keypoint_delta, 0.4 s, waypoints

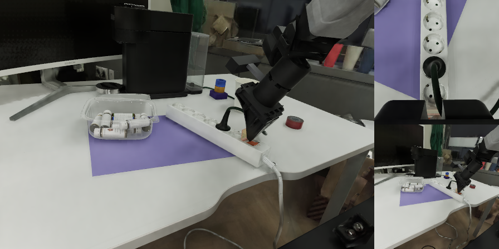R 179 254 499, -34 87 36, 71 -1 70, 0. Camera 308, 4 43 90, 99 -10 0

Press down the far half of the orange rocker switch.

R503523485498501493498502493
